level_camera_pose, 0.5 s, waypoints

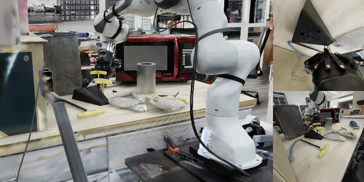R -179 333 1401, -15 80 -58, 97 1 -24, 3. Camera 415, 0 25 97, 100 0 0
R455583600485580442597501476003

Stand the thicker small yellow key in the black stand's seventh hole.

R455583600486580441597501477000
